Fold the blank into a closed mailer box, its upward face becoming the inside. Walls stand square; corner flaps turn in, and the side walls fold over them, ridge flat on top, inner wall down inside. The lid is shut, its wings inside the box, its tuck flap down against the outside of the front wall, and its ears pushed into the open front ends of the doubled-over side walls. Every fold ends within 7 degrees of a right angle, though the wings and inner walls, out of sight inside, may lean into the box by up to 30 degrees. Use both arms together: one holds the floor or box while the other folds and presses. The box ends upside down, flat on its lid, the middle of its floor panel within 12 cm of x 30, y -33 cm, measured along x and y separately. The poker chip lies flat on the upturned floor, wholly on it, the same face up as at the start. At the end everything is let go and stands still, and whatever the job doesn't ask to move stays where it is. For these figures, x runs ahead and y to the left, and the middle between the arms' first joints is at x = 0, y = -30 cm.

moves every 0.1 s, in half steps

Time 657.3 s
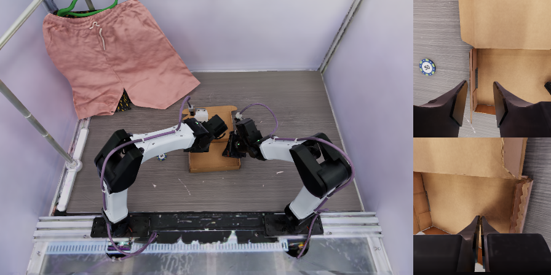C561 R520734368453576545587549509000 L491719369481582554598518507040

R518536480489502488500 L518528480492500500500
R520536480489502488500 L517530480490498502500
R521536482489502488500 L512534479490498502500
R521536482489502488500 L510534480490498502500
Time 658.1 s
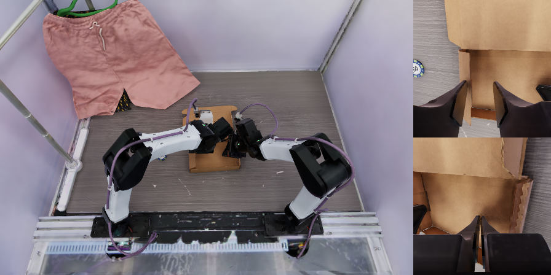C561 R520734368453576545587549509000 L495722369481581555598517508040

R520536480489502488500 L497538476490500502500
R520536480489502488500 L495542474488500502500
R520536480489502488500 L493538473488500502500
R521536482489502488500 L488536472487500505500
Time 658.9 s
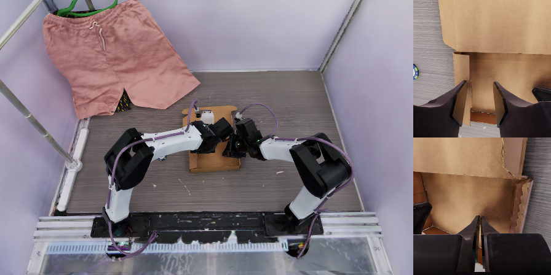C561 R520734368453576545587549509000 L497724370482581556598516508040

R520536480489502488500 L486532468487500507500
R521536482489502488500 L489526474489500504500
R521536482489502488500 L494516481490500502500
R520536480489502488500 L495508487492500502500
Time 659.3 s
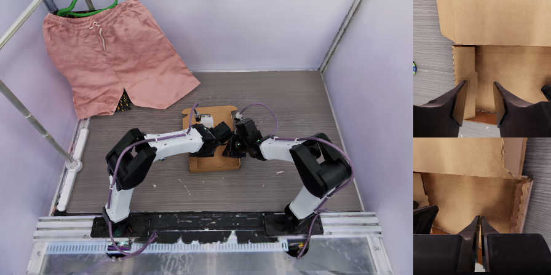C561 R520734368453576545587549509000 L495727367481583553598518507040

R520536480489502488500 L496502493
R521536482489502488500 L497500496
R520536480489502488500
R520536480489502488500
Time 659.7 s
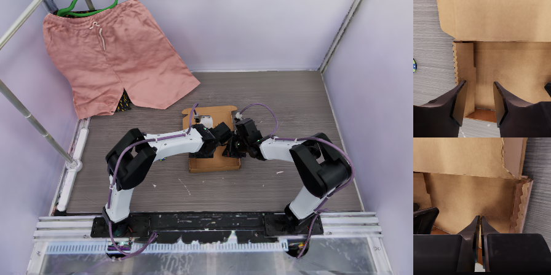C561 R520734368453576545587549509000 L495728366480584551598519507040

R520536480489502488500
R521536482489502488500 L501498504
R520536480489502488500 L501496504
R520536480489502488500 L503496504
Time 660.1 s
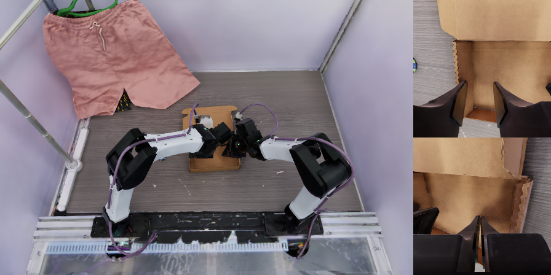C561 R520734368453576545587549509000 L495728366480584550598519507040

R520536480489502488500 L503496504
R520536480489502488500 L503496504
R521536482489502488500 L503496504
R521536482489502488500 L503496504
R521536482489502488500 L503496504
R520536480489502488500 L503496504
R520536480489502488500 L501496504
R521536482489502488500 L502482502505500493500
R520536480489502488500 L502468498506502487500
R520536480489502488500 L491462496508502480500
R520536480489502488500 L478456492511502473500
R520536480489502488500 L462464491511502473500
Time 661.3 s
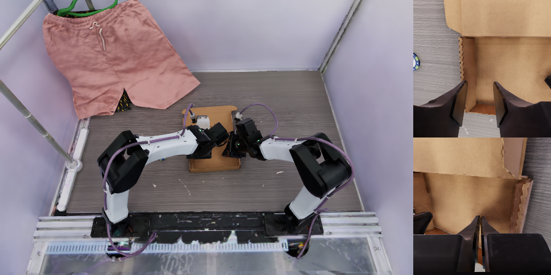C561 R520734368453576545587549509000 L493724364485584553599513507040

R520536480489502488500 L458476496511502475500
R520536480489502488500 L468488502509502482500
R521536482489502488500 L478504504508504488500
R520536480489502488500 L489512504506506491500
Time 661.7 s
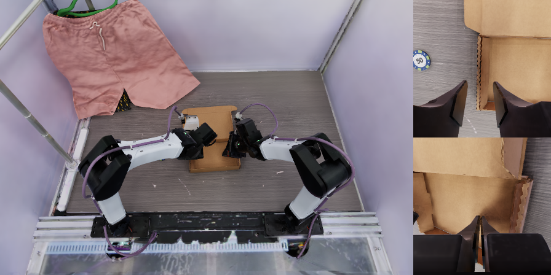C561 R520734368453576545587549509000 L487723363490583555599506509040

R520536480489502488500 L490514502505506493500
R520536480489502488500 L492512502505504493500
R521536482489502488500 L499506504504504491500
R521536482489502488500 L501508504504504491500
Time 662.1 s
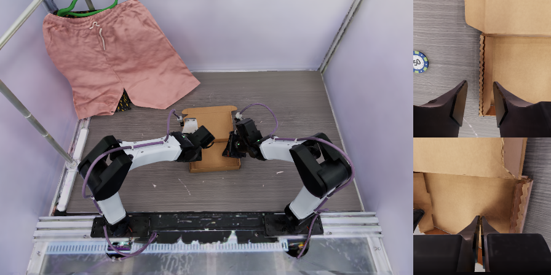C561 R520734368453576545587549509000 L486727363491583555600506508040

R520536480489502488500 L498508502503504493500
R520536480489502488500 L496510503503504495500
R520536480489502488500 L496514503503504495500
R520536480489502488500 L494514501
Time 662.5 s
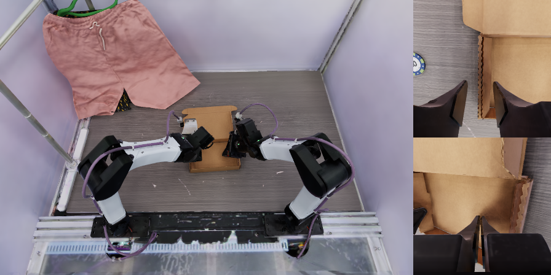C561 R520734368453576545587549509000 L486728363492582556600504507040

R521536482489502488500 L494512501
R520536480489502488500 L496506501
R520536480489502488500 L496504501
R520536480489502488500 L496506499
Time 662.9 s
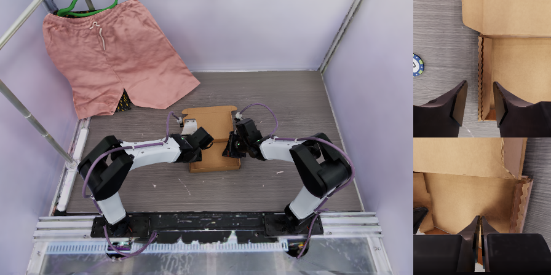C561 R520734368453576545587549509000 L486728363493582556600504507040

R520536480489502488500 L494506499
R521536482489502488500 L496504499
R521536482489502488500
R518536480489502488500 L502494502
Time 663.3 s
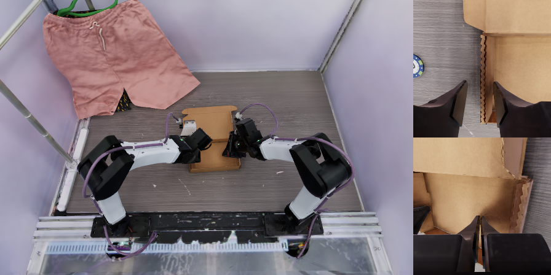C561 R520734368453576545587549509000 L485730363493583556600504506040

R520536480489502488500 L502492502
R521536482489502488500 L500492500
R521536482489502488500 L500494500
R520536480489502488500
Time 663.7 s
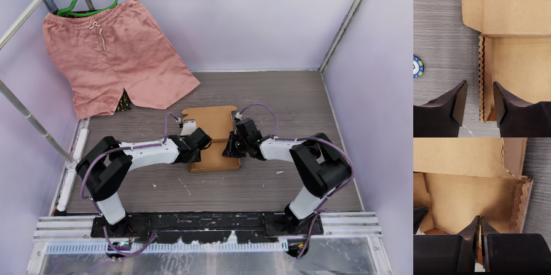C561 R520734368453576545587549509000 L486729363495582557600502506040

R520536480489502488500
R520536480489502488500
R520536480489502488500
R520536480489502488500 L502502500500498500470
R521536482489502488500 L506502499500498500470
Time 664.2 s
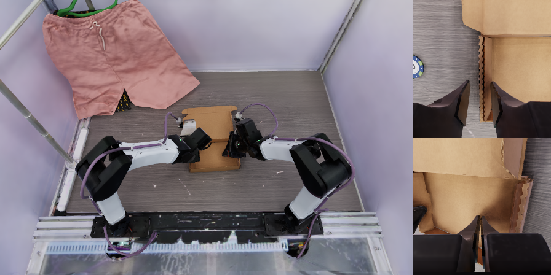C561 R520734368453576545587549509000 L486729363495582557600502506022

R520536480489502488500 L506502501500498500478
R520536480489502488500 L506502499
R520536480489502488500 L504502501
R520536480489502488500 L504502501
R520536480489502488500 L504502501
R520536480489502488500 L504502501
R520536480489502488500 L504502501
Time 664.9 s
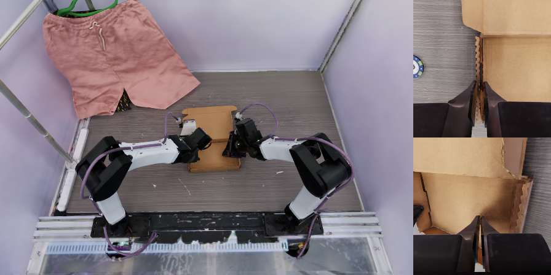C561 R520734368453576545587549509000 L486729363495582557600502506010

R521536482489502488500
R520536480489502488500
R520536480489502488500
R520536480489502488500
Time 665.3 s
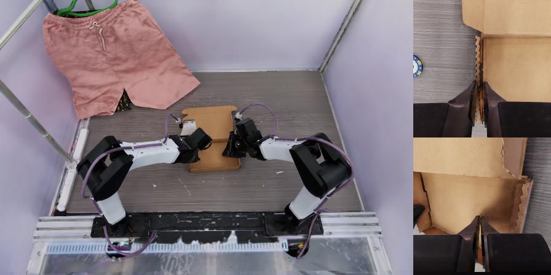C561 R520734368453576545587549509000 L486729363494582556600502507010

R520536480489502488500 L501498504
R520536480489502488500 L501496504
R521536482489502488500 L500496502
R521536482489502488500
R520536480489502488500
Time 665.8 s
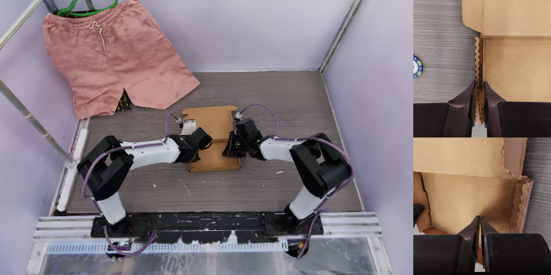C561 R520734368453576545587549509000 L486729364494582556600503507010

R520536480489502488500
R520536480489502488500 L502498502
R520536480489502488500 L504500501
R521536482489502488500 L506500501
R521536482489502488500 L508502500
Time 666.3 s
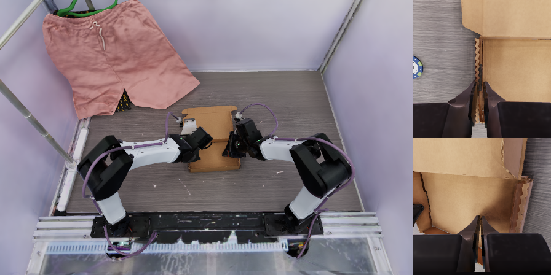C561 R520734368453576545587549509000 L486729364494582557600502507010

R520536480489502488500 L506502499
R520536480489502488500 L506502497
R520536480489502488500 L504502497
R520536480489502488500 L504502497
R521536482489502488500 L504502497
R520536480489502488500 L504502497
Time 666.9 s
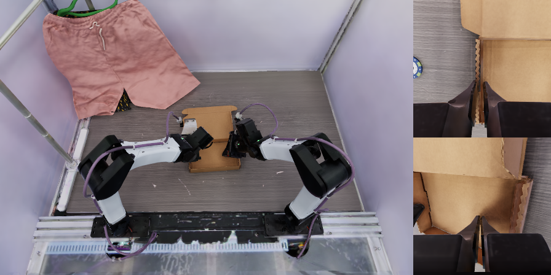C561 R520734368453576545587549509000 L487729364494582557600503508010

R520536480489502488500 L504502497
R520536480489502488500
R520536480489502488500
R520536480489502488500
